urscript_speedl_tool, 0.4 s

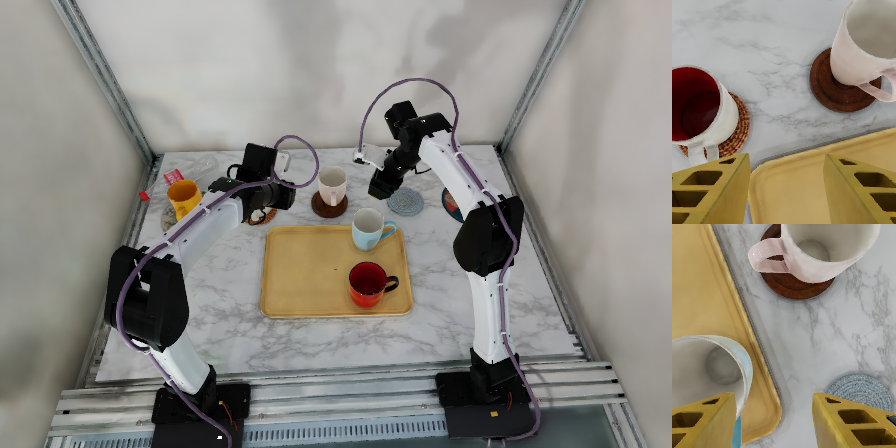R 106 727 624, -38 91 17, 31 -4 95, 39. L -131 718 598, 17 73 66, 97 -1 -23, 36. Camera 897, 1 82 57, 100 -1 0

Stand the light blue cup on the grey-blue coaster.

speedl(in_tool([0.002, 0.002, 0.002, 0.00, -0.01, 0.01]), a=5) # right
rq_move(150) # right
speedl(in_tool([-0.139, -0.134, -0.142, 0.16, 0.05, -0.18]), a=5) # left
rq_move(156) # left
